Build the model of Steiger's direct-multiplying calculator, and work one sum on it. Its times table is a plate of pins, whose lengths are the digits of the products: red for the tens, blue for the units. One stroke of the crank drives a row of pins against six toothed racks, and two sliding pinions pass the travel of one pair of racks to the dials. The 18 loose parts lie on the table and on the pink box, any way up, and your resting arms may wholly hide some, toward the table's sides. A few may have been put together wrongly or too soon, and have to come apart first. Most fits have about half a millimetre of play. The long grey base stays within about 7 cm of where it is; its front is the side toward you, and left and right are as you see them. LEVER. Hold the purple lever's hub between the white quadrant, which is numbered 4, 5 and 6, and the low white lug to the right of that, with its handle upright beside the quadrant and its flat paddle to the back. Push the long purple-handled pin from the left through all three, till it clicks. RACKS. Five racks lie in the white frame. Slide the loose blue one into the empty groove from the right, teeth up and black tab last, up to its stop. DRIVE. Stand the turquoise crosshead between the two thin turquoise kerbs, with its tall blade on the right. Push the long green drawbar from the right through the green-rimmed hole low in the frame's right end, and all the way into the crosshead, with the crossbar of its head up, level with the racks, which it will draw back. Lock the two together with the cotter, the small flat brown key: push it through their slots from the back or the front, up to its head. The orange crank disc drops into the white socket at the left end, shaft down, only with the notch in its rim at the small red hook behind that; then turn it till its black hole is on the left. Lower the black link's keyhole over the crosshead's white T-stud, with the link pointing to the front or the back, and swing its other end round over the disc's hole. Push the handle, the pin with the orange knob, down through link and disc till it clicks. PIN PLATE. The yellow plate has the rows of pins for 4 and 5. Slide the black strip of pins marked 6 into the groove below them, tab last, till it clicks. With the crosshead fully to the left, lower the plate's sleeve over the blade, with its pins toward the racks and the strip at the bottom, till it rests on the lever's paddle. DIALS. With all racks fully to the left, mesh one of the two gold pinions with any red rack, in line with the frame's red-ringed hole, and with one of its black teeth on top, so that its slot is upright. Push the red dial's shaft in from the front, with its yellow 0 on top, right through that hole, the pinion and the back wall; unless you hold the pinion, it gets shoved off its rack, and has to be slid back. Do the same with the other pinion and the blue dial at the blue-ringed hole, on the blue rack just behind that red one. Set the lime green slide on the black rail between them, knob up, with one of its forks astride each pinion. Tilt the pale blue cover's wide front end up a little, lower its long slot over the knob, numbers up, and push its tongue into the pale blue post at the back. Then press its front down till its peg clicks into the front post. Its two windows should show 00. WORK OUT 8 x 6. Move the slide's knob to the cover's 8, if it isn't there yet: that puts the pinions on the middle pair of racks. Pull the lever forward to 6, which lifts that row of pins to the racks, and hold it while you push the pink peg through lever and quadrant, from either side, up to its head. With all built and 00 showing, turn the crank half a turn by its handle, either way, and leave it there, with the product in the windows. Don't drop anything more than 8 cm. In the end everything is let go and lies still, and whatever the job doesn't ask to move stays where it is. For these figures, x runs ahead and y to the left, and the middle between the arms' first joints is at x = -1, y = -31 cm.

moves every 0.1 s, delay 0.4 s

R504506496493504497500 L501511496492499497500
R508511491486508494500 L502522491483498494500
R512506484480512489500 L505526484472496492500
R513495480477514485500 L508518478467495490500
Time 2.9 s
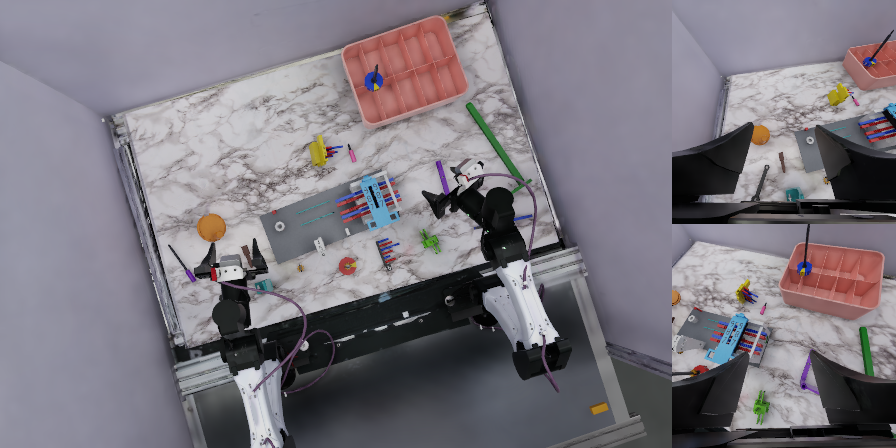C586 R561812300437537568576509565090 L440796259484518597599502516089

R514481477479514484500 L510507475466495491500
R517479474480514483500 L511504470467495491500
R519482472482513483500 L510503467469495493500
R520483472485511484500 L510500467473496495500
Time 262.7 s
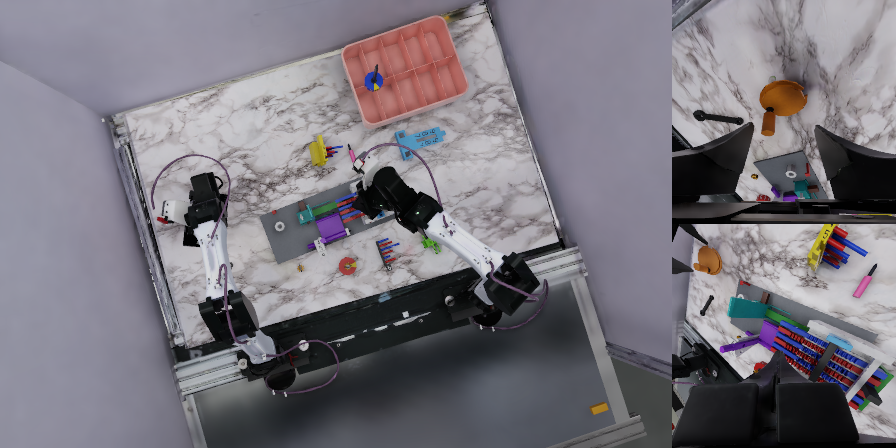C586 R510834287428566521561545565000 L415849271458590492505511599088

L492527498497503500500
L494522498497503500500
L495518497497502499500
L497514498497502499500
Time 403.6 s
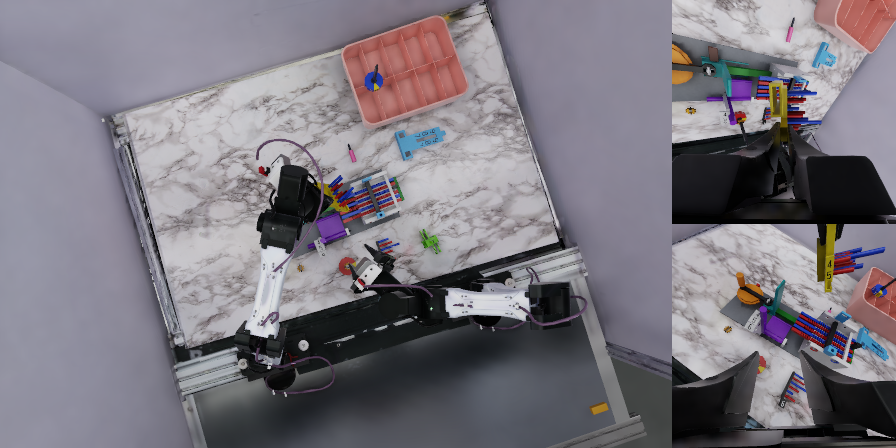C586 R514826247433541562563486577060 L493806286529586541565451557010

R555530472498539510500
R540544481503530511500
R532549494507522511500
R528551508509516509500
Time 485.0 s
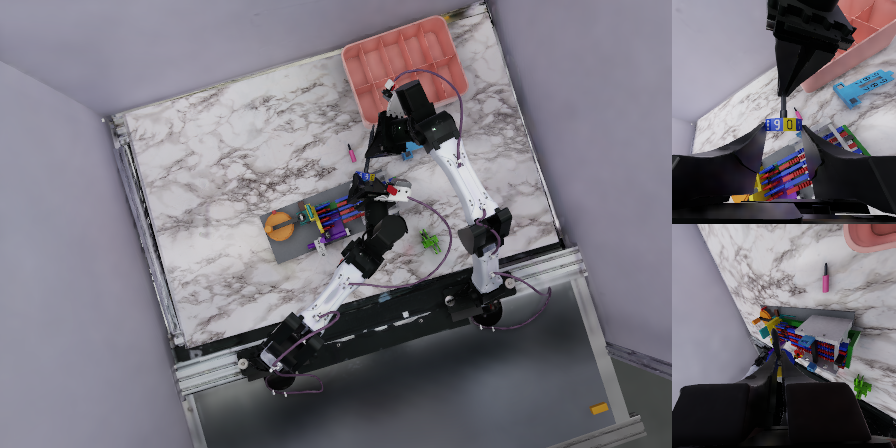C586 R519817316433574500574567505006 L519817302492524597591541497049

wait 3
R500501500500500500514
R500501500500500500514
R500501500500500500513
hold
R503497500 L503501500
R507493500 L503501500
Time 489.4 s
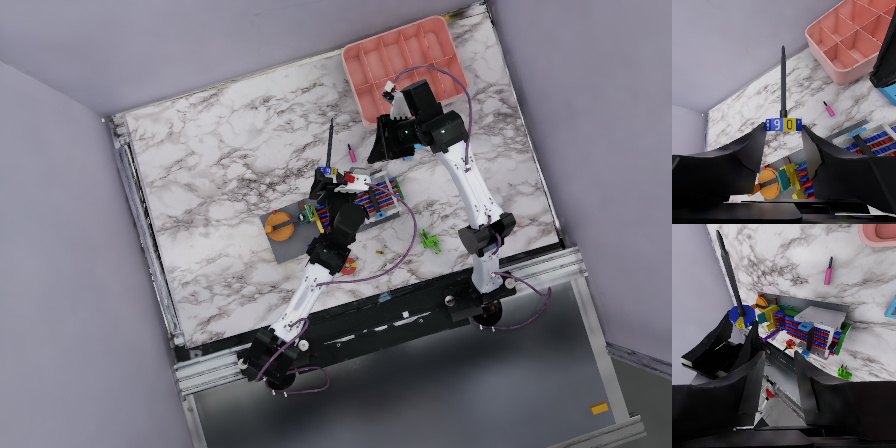C586 R522807309434575497570564532048 L492811304487532594592540499049

R511481456539462496500 L487495493497499497490
R514484459539462496500 L492496494
R514485460540462496500 L495497495
R515488465540461497500 L497497495
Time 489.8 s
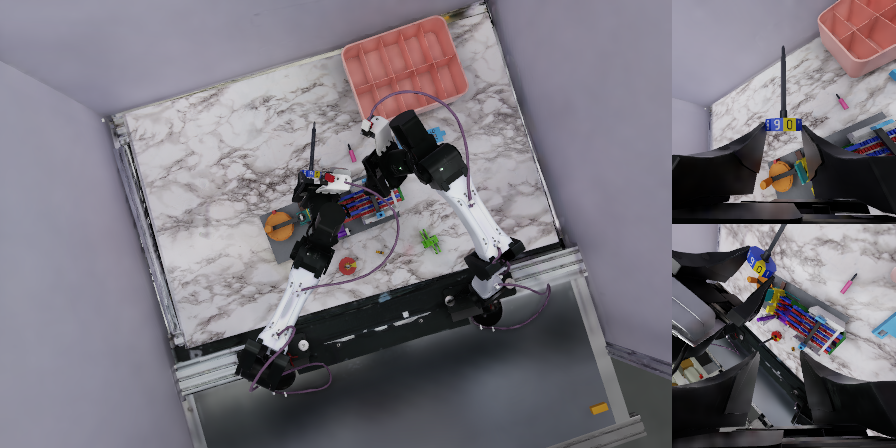C586 R519795291433574498546545576060 L483811302486536592592538499049

R514492468540461496500 L498496496
R513501474540461495500 L498496496
R511507478540461494500 L497496496
R507517484539461493500 L497496496
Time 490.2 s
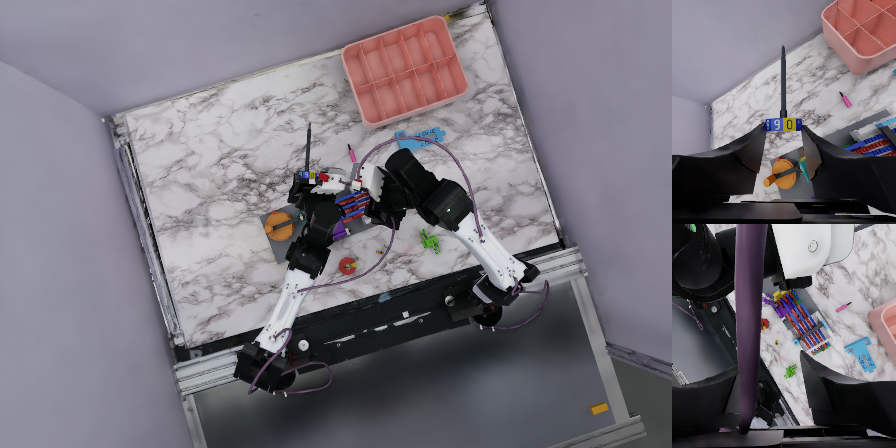C586 R521790277434575497515518597060 L482811301486537592592538499049

R502523489540461493500 L498496498
R498540495537462491500
R495554498535463488500
R496567501531466485500
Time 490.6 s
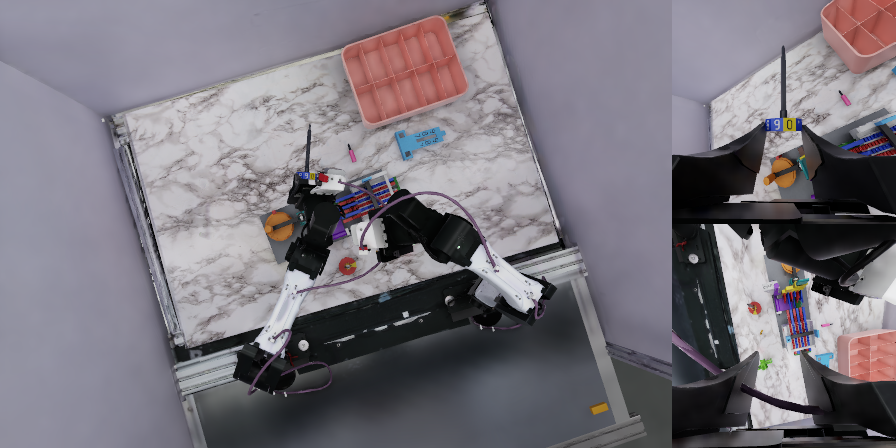C586 R524789264437578495474485595060 L482810301486538591593537498049

R496573503527469483500
R501571503523473484500
R505567504520476485500
R509563503517479486500
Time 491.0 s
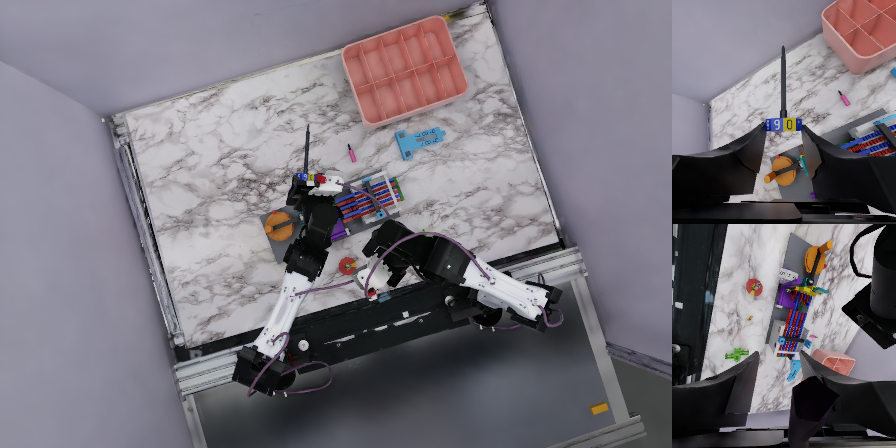C586 R525803257449586494436467569060 L481809300486538591593536499049

R512559502515480486500
R513552501513483488500
R514546501511485489500
R511539502509489492500
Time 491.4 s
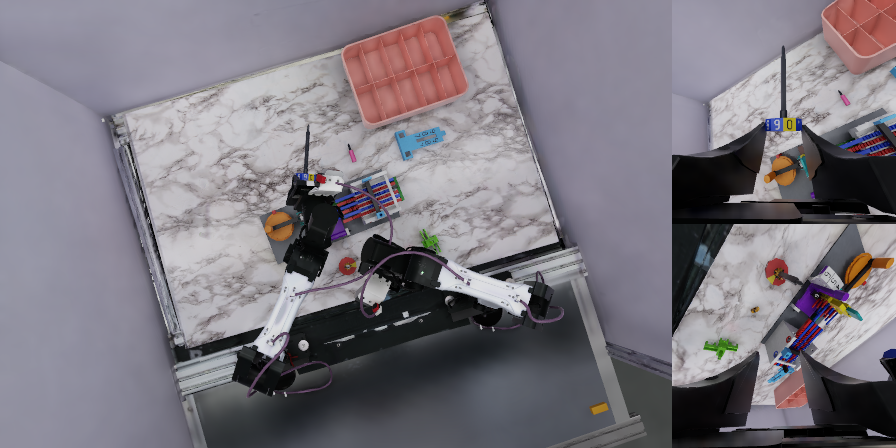C586 R527825254467594497414471541060 L481809300486538591593536499049

R509535503507493493500
R507529504505496495500
R508525504504499495500
R508517505503500496500
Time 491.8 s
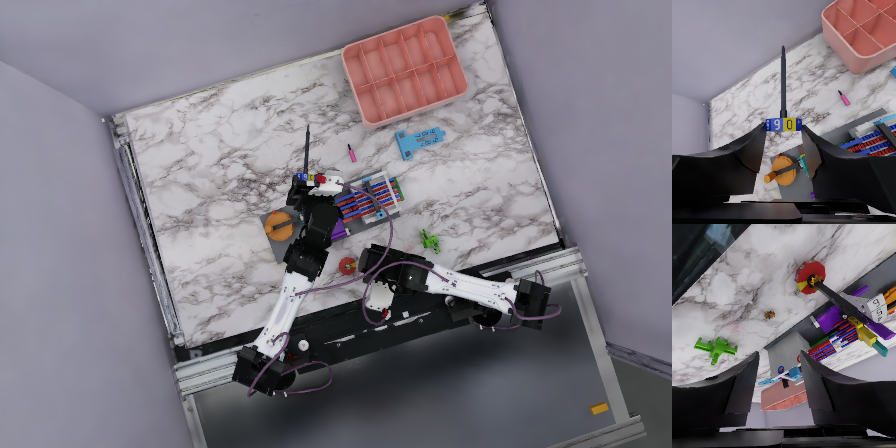C586 R531842251480598500404480521060 L481809300486538591593536499049

R508512505503500497500
R508509504503500497500
R508509504503500497500
R509509504503501496500
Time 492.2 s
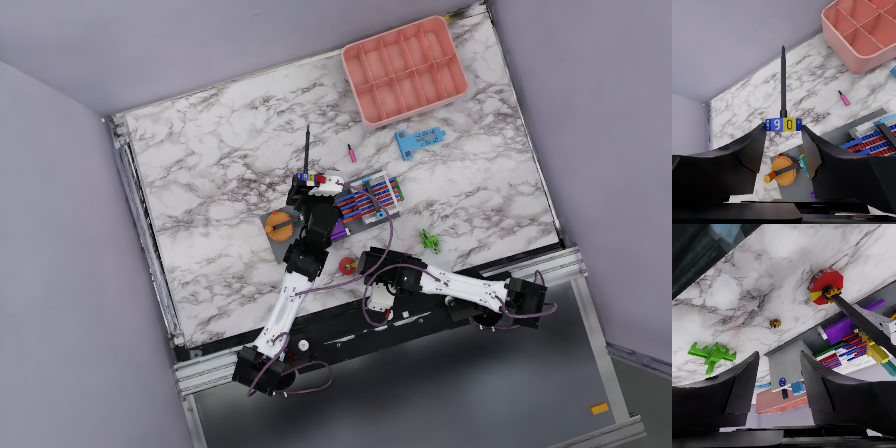C586 R532847251482598500403483518060 L481809300486538591593536499049

R509509504503501496500
R509508503502501496500
R506505503502500497500
R503502502
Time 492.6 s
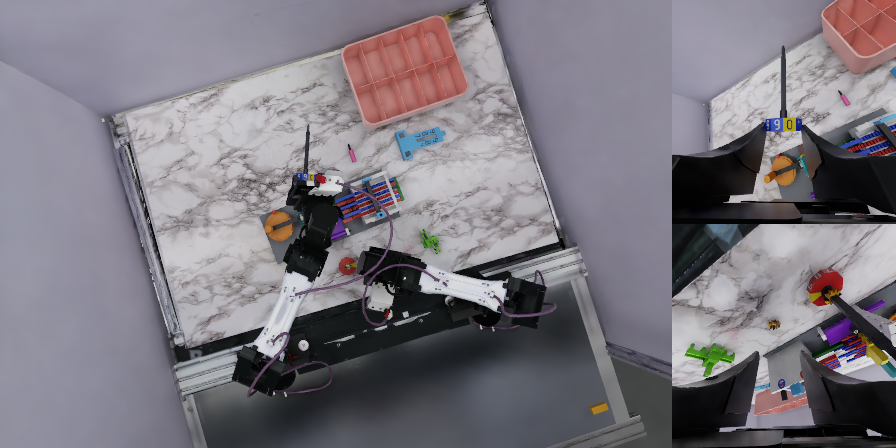C586 R531848251482598501403482517060 L481810300486538591593536499049

L500498500
L500498500
hold
hold
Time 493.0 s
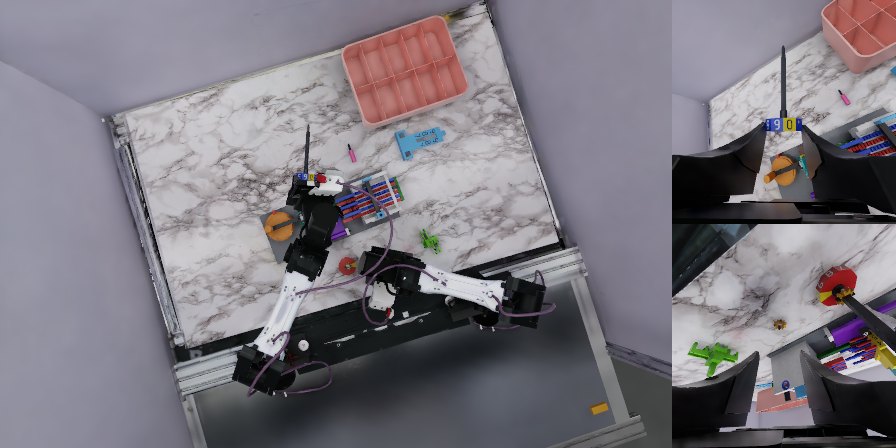C586 R533850252485599503403485517060 L481810300486539591593536499049

R497504500500501501493
R493508501500501502493
R491515501500502503488
R489519501500502503493
R490522501500502503495
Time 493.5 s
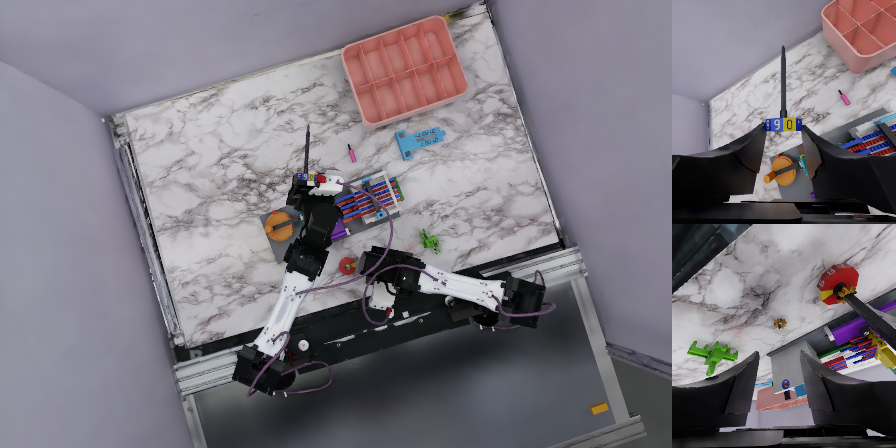C586 R533850252485599504403485517059 L481810300486539591593536499049

R490522500500502503500
R492520500500502502500
R493517500499502502500
R495512500
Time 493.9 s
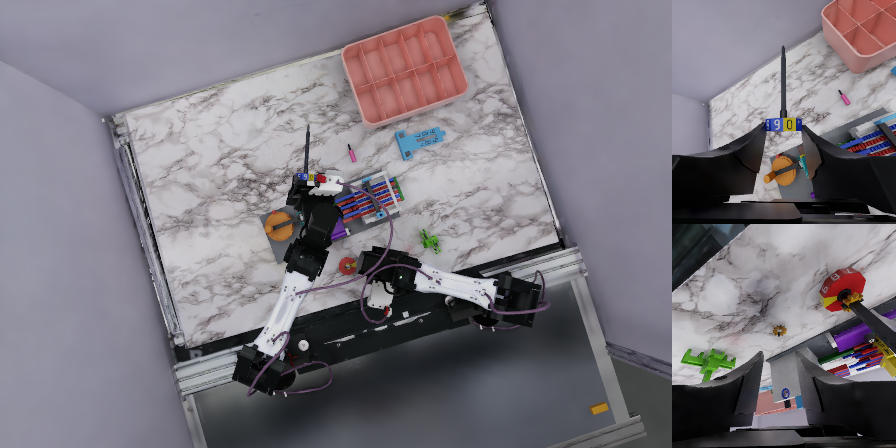C586 R532855252485599504403485517047 L481810300486539591593536499049

R497509499499502501500
R498504499
R498501499
R498500499
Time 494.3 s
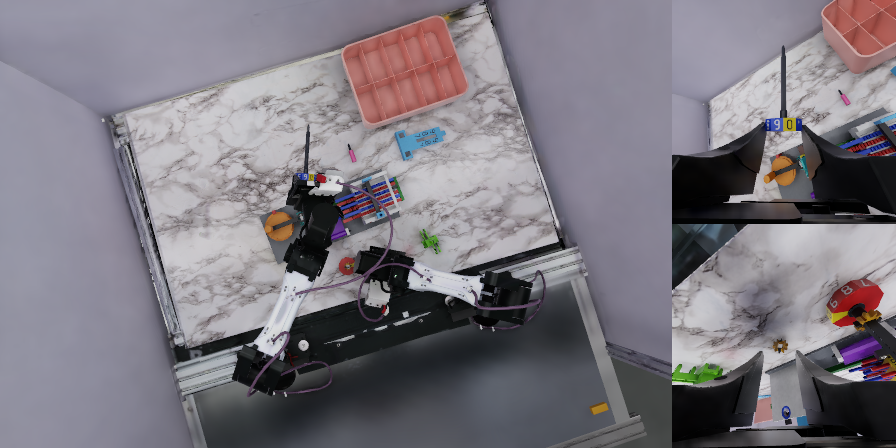C586 R532862253486599504402486517047 L481810300486539591593536499049

R498499499
R498499499
R499499499
R499499499
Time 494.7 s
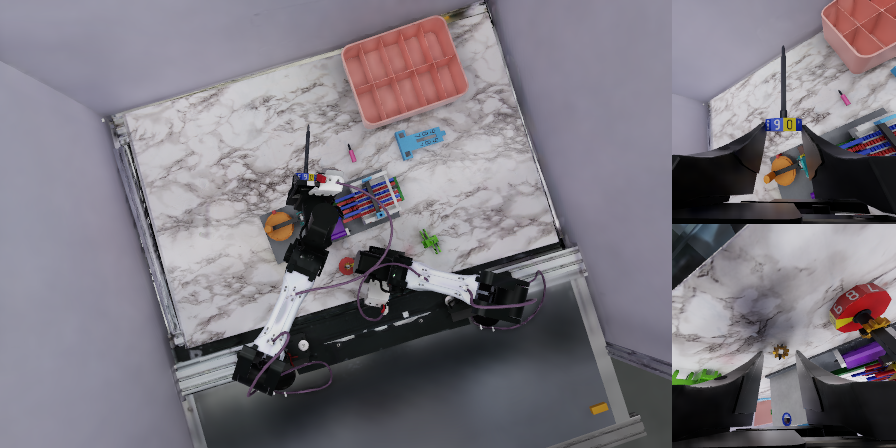C586 R532864253486599503402486517047 L481810300486538591593536499049

R499499499
R499499499
R499499499
hold
R498499499
R498499499
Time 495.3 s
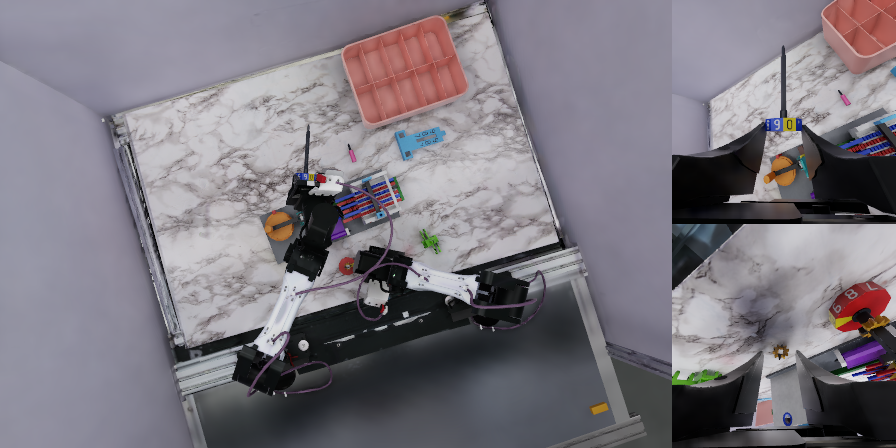C586 R532864253486599504403486518047 L481810300486538591593536499049

R498499499500500501460
R498499499500500501460
R499499499500500500466
R499499499500500500479
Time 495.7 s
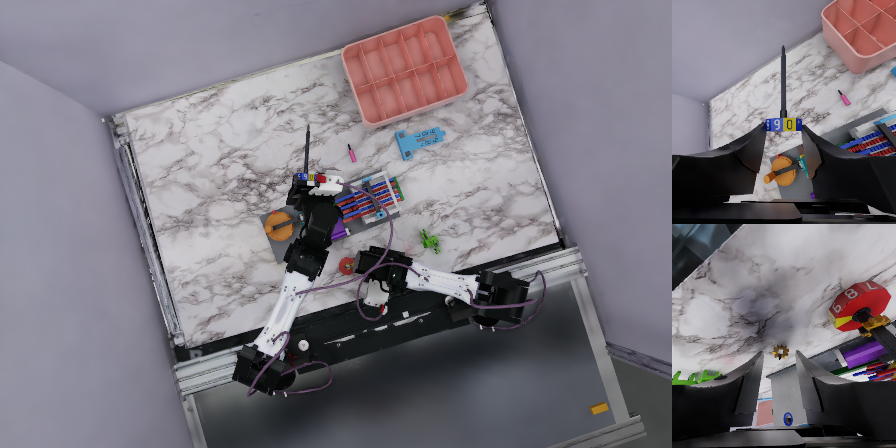C586 R532864253486599503403486519047 L481810300486538591593536499049

R499499499500500500479
R500499500500500500479
R500494500
R500488500
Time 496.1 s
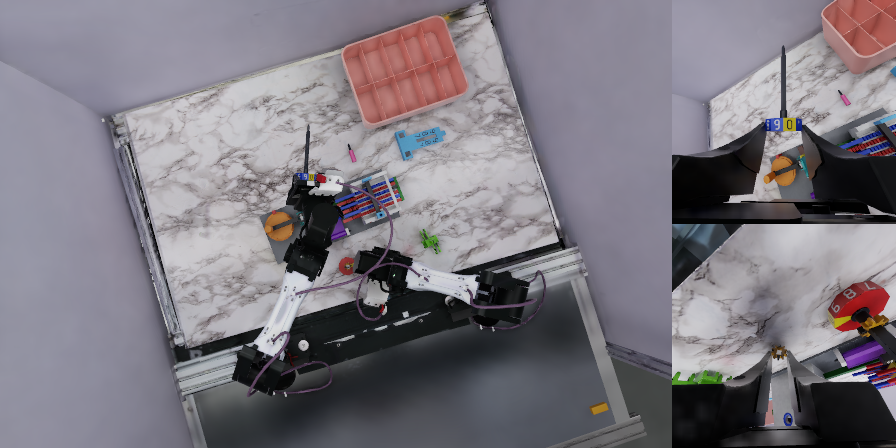C586 R531864252486599503403485519022 L481810300486538591593536499049

R499478501
R498468501
R497467501
R500471500
R504483499
R505490499
R504492499
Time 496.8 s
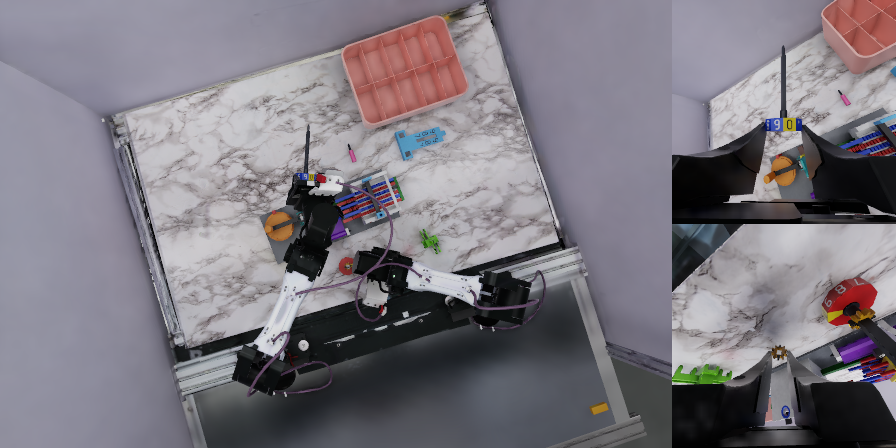C586 R530859252485599503403485519022 L481810300486538591593536499049

R501492500
R499492500
R499492501
R498492501
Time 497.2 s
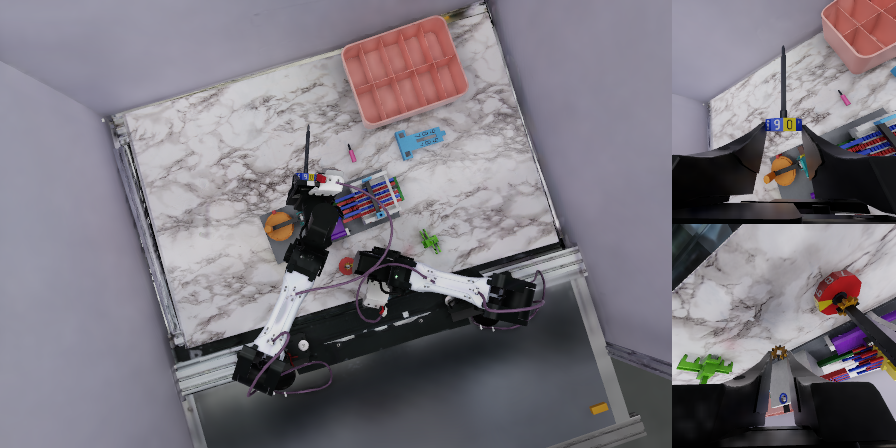C586 R531856252486599503403485519022 L481810300486538591593536499050

R499495501
R500498501
hold
hold
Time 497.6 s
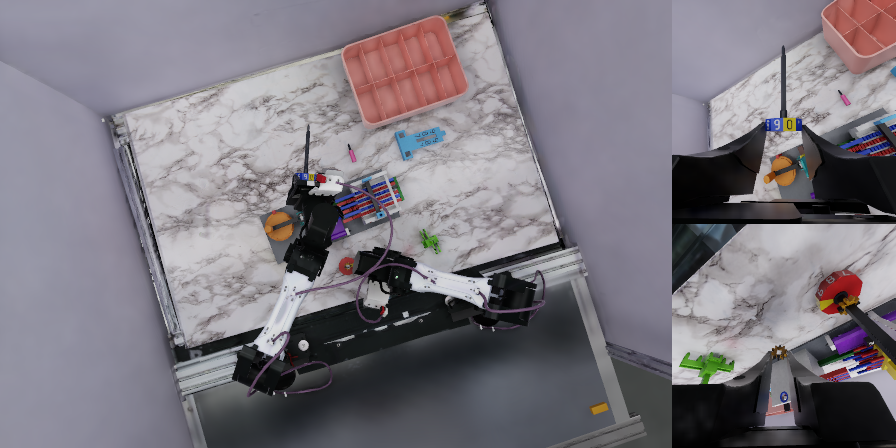C586 R531854252485599503403485519022 L481810300486538591593536499050

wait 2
R503499500498506499490
R507498500495513498490
R508493501492523497490
R508489503490531497490
R509485507489538496490
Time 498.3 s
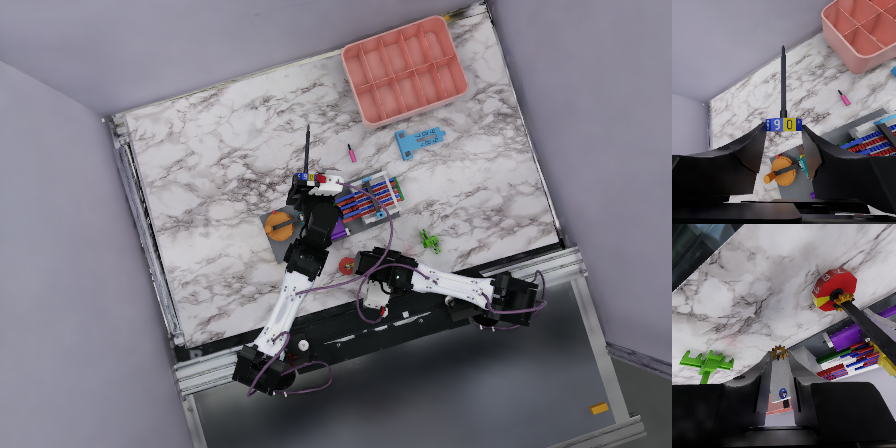C586 R531853252485599503403485519022 L481810300486538591593536499050

R512486509488542494490
R516488514489543492490
R519488517491542491490
R524487522493541491490
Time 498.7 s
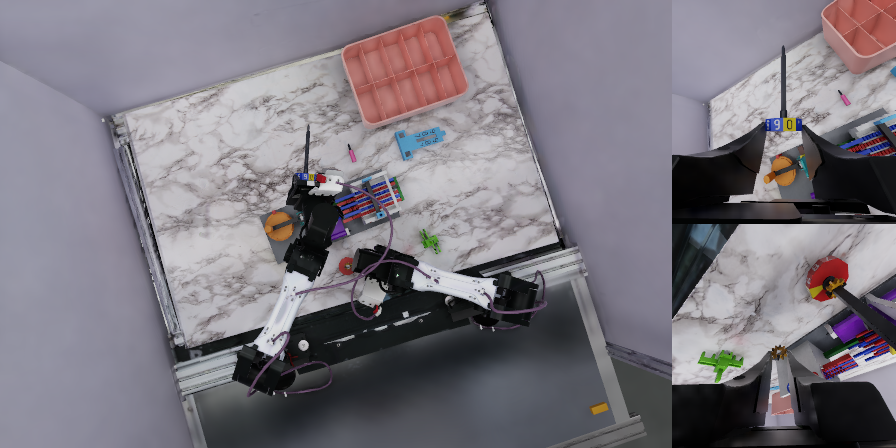C586 R531849253485599501408485538022 L481810300486538591593536499050

R527486526495541490490
R529486529495541490490
R528487530496541490490
R525489528496543491490
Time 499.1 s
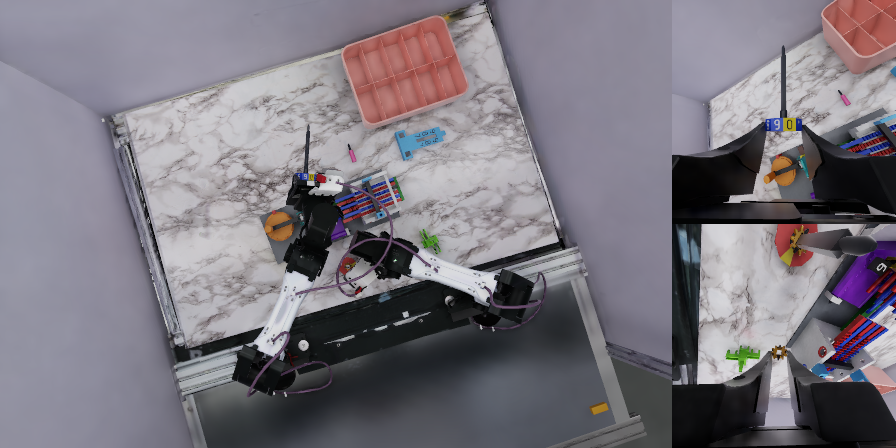C586 R533843259487599499430491571022 L481810300486538591593536499050

R522490526496544492490
R516492525495547493490
R510494525494549495490
R503497524493551496490
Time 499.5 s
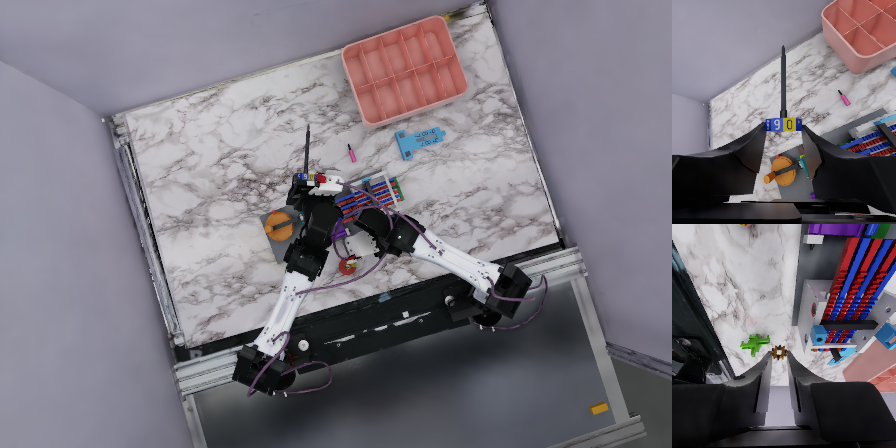C586 R539836268490600499463497593022 L481810300486538591593536499050

R498499522492552497490
R492499520491552498490 L500502499
R489498519490552499490 L499503498499499500490
R486496518490551500490 L503501495496498499490
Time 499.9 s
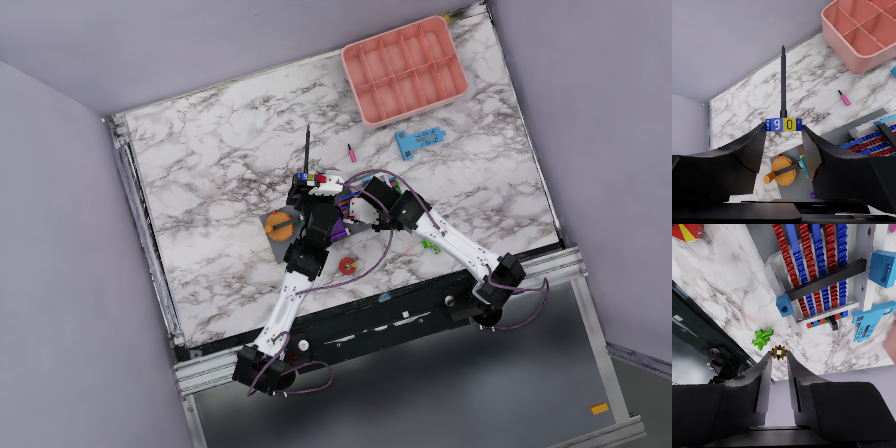C586 R542831278492600500507501600022 L481810300486538591593536499050

R484495518490550500490 L508499492493498498490
R481497520491546501490 L515488487490496495490
R479499522492543502490 L521483483487494493490
R480513522493535503490 L533478472485491489490
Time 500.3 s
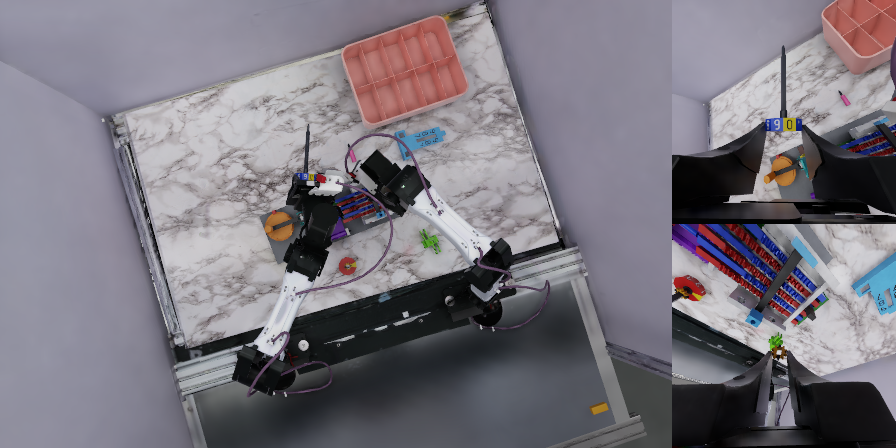C586 R538829287490599499558507581022 L481810300486538591593536499050

R482526522495528503490 L541481464483489486490
R489526516496518502490 L529506468482490491490
R492521512498511501490 L513528475482492497490
R496517508499506500490 L497544484482494503490
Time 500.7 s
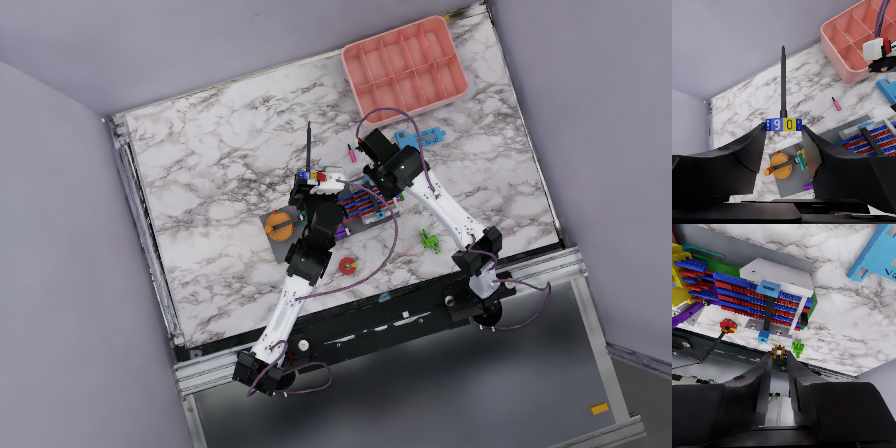C586 R531826294485599499585514551022 L486794299486538591596527503050

R498515506498504499490 L494543491485495505490
R500515505498503499490 L496535495488497504490
R500515505 L497530498490497504490
R500513504 L498526498492498504490
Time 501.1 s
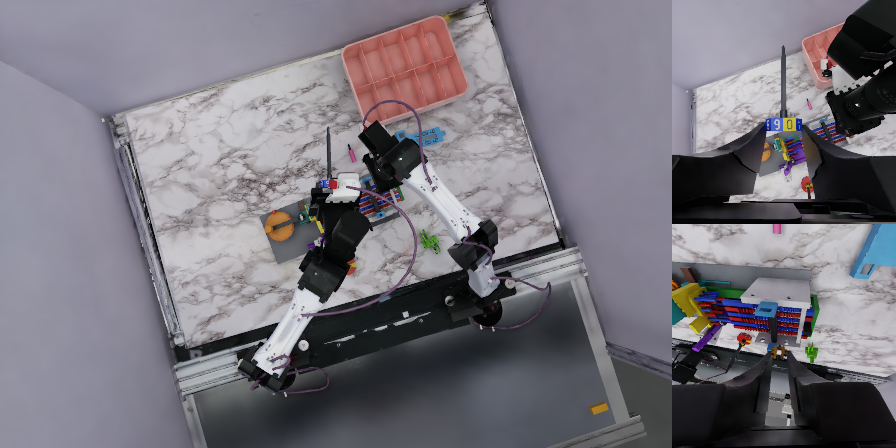C586 R529829296483599499591516539022 L495786292487545588599516506050

R500510503 L498518499494499503490
R500505502 L498508499
L498502499
hold
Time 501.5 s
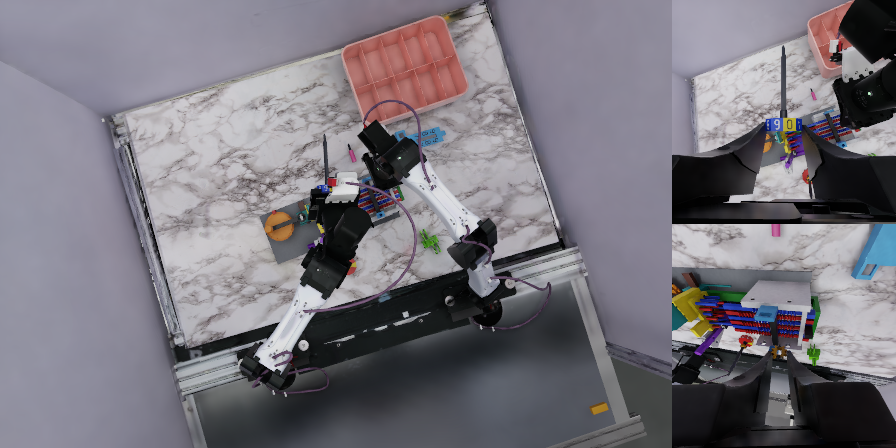C586 R528831296483599499591516537022 L495791291484551585598518507050

hold
R501498499
R501498499
L500498500
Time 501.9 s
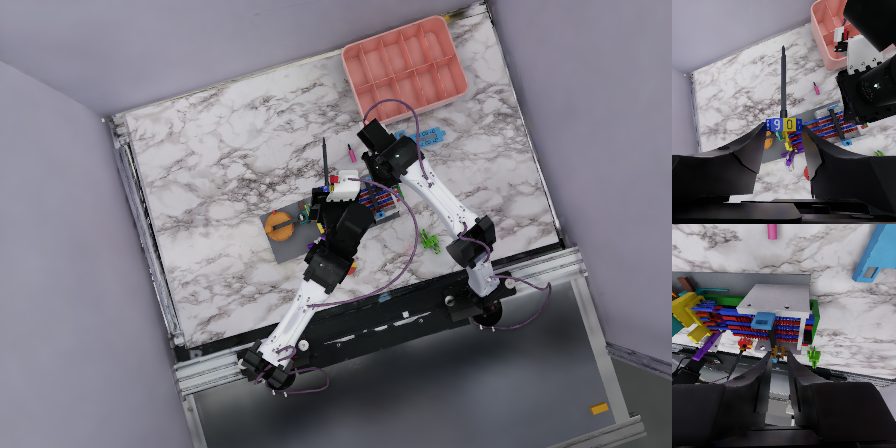C586 R528833297484599498592516536022 L495795290483554582598520507050

L501497500
L501497500
L501497500
L501497500
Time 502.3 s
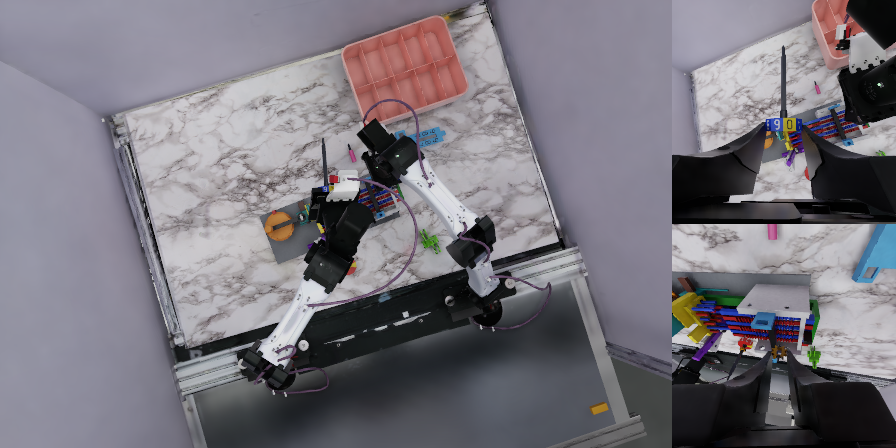C586 R528833297484599498592516536022 L494795290482554582598521507050

R502510499500498500490 L520489486501496493490
R502522499501497500490 L540481471501492486490
R503528498500497499490 L555478457502488481490
R501523500502497501490 L566481448502487479490
R499511503504498502490 L558495443500484480490
R500507502503498502490 L550504442499482482490
R499499503504498502490 L547510442501481482490
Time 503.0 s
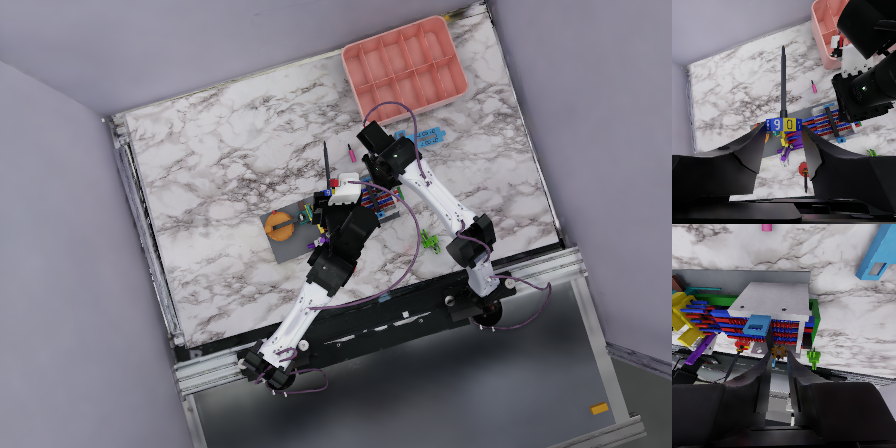C586 R530840295488599493592514536022 L503790285484554583599511512050

R498494504504498503490 L547510441505482481490
R498492504504498503490 L548519445507483481490
R499492504504498503490 L548527451509484481490
R499492503504498502490 L543545462508486485490
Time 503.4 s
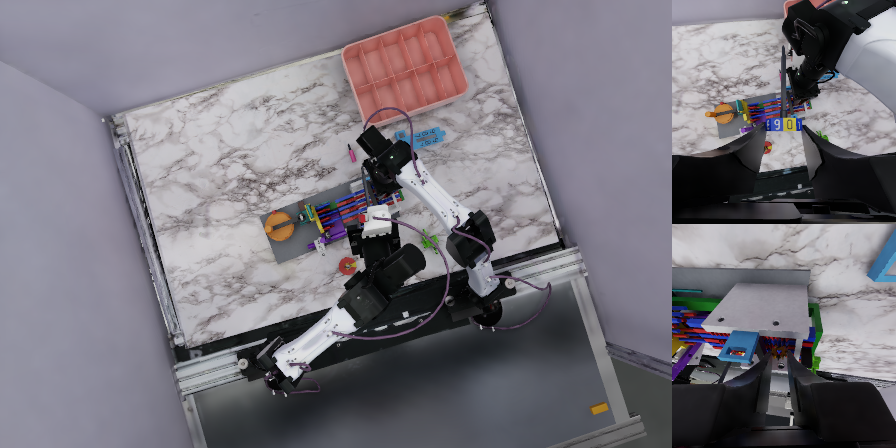C586 R531846294489599492592513536022 L524788268488555582597490521050

R499492503504498502490 L536561469507488490490
R499492503503499502490 L523575477505490495490
R500493502503499501490 L517578483506492496490
R501496501 L508572486506494497490
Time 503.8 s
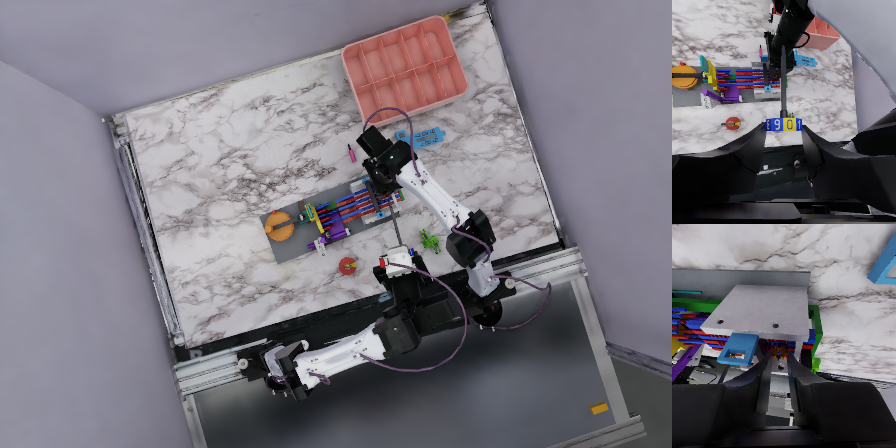C586 R531846294488599493592514537022 L540793252491553584592471528050

L503565487506495497490
L503557491506497498490
R501502500 L503554495506498501490
R501502500 L509540507505499503490
